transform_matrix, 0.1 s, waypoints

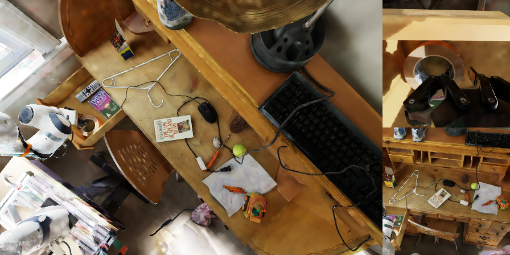R 391 271 50, 9 -1 -100, 20 98 1, 41. Camera 627 -287 1091, 7 5 -100, 58 -81 0
matrix: -0.975 0.203 0.094 0.391 0.203 0.979 -0.009 0.271 -0.094 0.010 -0.996 0.050; gripper: 0.041

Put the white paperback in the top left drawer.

matrix: -0.975 0.208 0.080 0.389 0.207 0.978 -0.019 0.267 -0.082 -0.002 -0.997 0.124; gripper: 0.042
